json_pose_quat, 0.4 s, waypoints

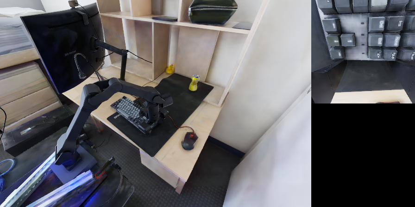R 382 -198 23, 2 -3 -100, 99 -15 2, 84. Camera -6 -467 618, 63 42 -65, 56 -83 0
{"arm": {"position": [0.382, -0.198, 0.023], "rotation": [0.018, 0.758, 0.652, -0.004], "gripper": 0.084}}

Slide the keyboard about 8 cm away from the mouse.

{"arm": {"position": [0.382, -0.169, 0.020], "rotation": [0.006, 0.754, 0.656, 0.006], "gripper": 0.085}}
